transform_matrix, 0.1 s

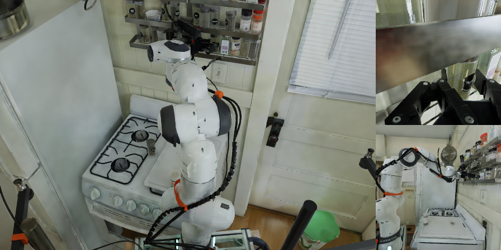R 710 -146 566, 54 -83 -16, -84 -54 0, 43. Camera -558 76 1236, 73 -6 -68, -8 -100 0
matrix: 0.089 -0.839 0.537 0.710 -0.135 -0.544 -0.828 -0.146 0.987 0.001 -0.162 0.566; gripper: 0.043

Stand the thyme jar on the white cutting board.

matrix: 0.090 -0.838 0.538 0.707 -0.135 -0.545 -0.827 -0.142 0.987 0.002 -0.162 0.583; gripper: 0.003
